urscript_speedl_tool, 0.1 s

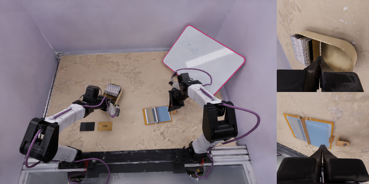R 170 888 355, -38 92 6, 92 37 10, 0. L -193 886 412, 52 75 40, -26 59 -77, 0. Camera 938, -1 88 47, 100 2 0

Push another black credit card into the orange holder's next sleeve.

speedl(in_tool([0.000, 0.000, 0.000, 0.00, 0.00, 0.00]), a=5) # right
rq_move(255) # right
speedl(in_tool([0.024, -0.033, -0.066, 0.07, 0.01, 0.01]), a=5) # left
rq_move(255) # left
